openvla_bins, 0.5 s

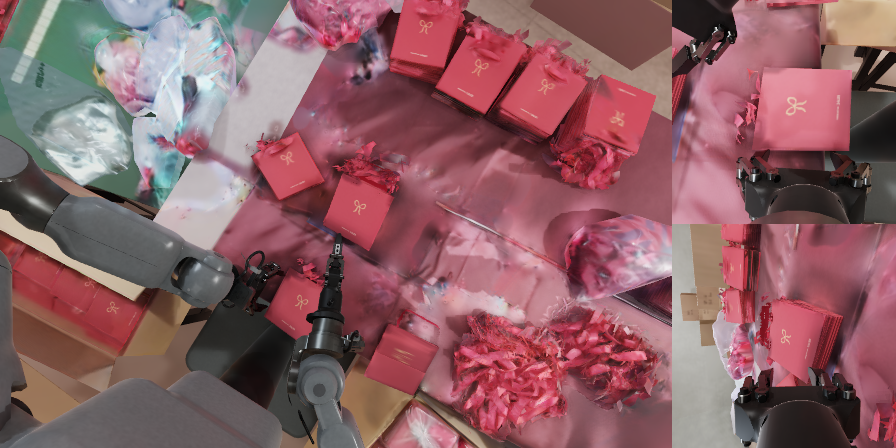R 6 44 847, 12 -83 54, -6 54 84, 52. L -156 170 929, 33 25 91, -49 87 -6, 89. Camera 951, 0 -9 -100

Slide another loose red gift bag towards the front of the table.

128 129 126 128 128 128 149 130 129 128 128 128 128 255
